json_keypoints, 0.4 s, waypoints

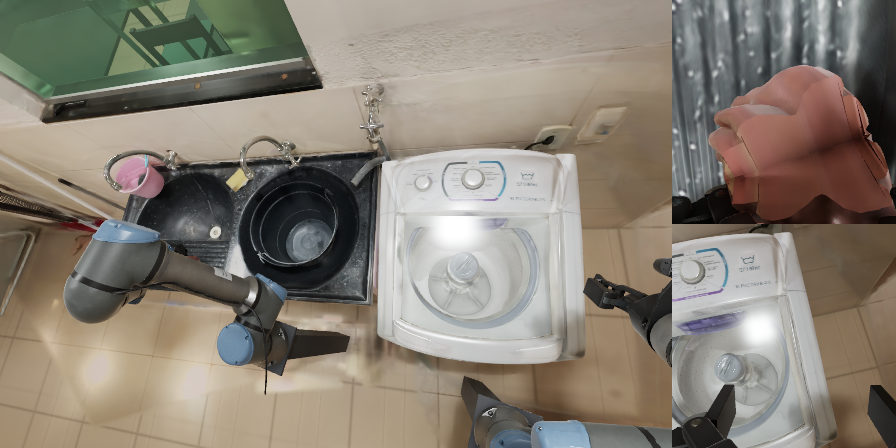R 369 -434 437, 50 2 -87, 0 -100 -2, 87. L 146 860 -19, -18 -4 -98, -96 -22 19, 72. Camera 192 -156 1120, 23 35 -91, 30 -91 -28
{"right": {"points": [309.2, -436.1, 541.3, 369.2, -380.1, 438.7, 369.2, -487.1, 436.2]}, "left": {"points": [168.4, 865.0, 98.9, 102.6, 849.8, -10.3, 190.3, 870.3, -27.5]}}

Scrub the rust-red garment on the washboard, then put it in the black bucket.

{"right": {"points": [309.0, -436.2, 541.6, 369.1, -379.8, 439.1, 369.2, -487.4, 436.5]}, "left": {"points": [163.6, 862.8, 100.2, 116.5, 851.7, -12.7, 166.7, 863.5, -22.6]}}
